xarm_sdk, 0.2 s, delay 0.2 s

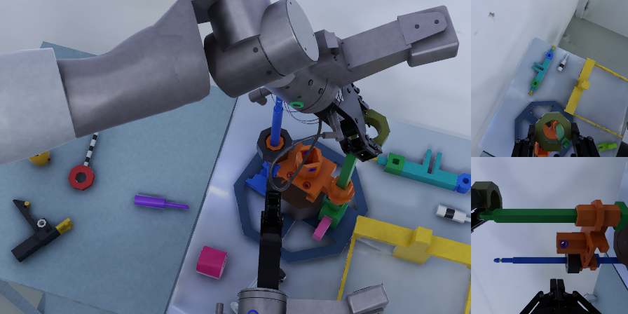R 452 26 160, 98 22 1, 1 1 -100, 0. L 510 -63 257, 23 -46 -86, -89 -46 1, 46. Camera 104 -29 1031, 39 12 -91, 29 -96 0
right.set_servo_cartesian([452.3, 25.9, 159.7, -89.2, 0.2, -77.5])
right.set_gripper_position(0)
left.set_servo_cartesian([509.8, -62.7, 257.2, 179.4, -30.6, -62.3])
left.set_gripper_position(557)

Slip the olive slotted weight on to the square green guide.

right.set_servo_cartesian([452.5, 25.9, 159.8, -89.2, 0.2, -77.5])
left.set_servo_cartesian([500.3, -58.7, 256.5, 179.5, -30.5, -62.2])
left.set_gripper_position(12)
